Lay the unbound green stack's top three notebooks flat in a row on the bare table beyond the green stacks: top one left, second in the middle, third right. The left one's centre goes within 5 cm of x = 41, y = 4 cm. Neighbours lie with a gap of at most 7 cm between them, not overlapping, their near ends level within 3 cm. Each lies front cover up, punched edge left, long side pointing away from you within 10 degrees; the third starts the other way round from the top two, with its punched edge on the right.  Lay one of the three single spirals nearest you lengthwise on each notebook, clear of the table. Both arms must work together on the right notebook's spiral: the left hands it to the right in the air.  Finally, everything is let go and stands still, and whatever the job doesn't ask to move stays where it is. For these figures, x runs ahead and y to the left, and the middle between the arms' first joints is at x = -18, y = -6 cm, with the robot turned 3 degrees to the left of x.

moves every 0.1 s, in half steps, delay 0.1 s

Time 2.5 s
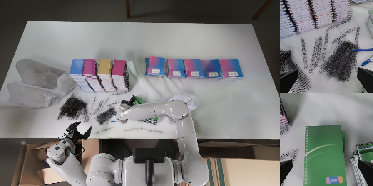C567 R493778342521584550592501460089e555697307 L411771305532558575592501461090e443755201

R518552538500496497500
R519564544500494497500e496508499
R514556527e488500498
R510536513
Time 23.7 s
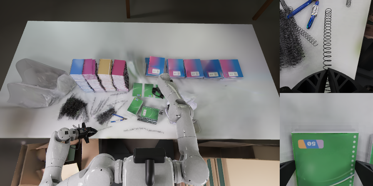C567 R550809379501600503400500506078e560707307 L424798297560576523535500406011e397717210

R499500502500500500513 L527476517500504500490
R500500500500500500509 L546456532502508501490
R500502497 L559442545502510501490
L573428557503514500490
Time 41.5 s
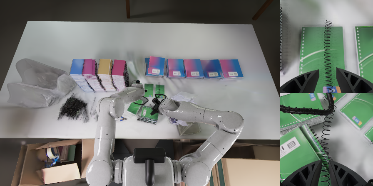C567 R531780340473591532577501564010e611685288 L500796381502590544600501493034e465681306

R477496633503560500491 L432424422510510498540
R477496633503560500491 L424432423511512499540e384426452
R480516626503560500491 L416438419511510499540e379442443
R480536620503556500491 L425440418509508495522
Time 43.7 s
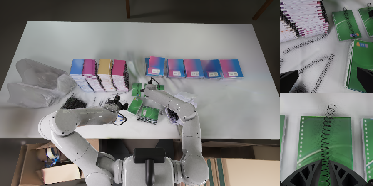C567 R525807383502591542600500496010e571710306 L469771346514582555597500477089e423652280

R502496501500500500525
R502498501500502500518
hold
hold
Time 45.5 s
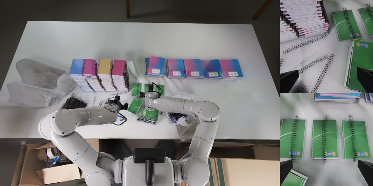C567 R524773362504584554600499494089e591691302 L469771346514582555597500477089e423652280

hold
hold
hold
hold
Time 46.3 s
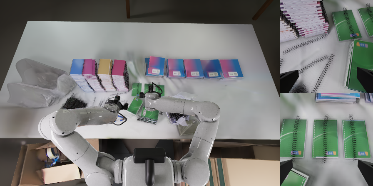C567 R524772362504584554600499494089e591691302 L469771346514582555597500477089e423652280

hold
hold
hold
hold
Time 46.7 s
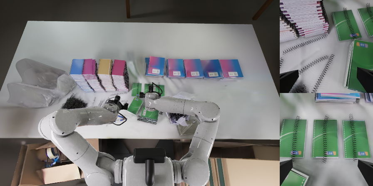C567 R524772362504584554600499494089e591691302 L469771346514582555597500477089e423652280

done
